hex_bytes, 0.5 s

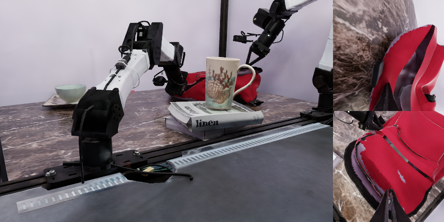R 332 117 1208, -53 84 9, 22 4 98, 6. L 59 238 1222, 23 67 71, 36 -73 58, 0. Camera 269, 0 25 97, 100 1 0

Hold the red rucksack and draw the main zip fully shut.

7FB7FD7F880C8107FAFC47F98047FA800800800FFF
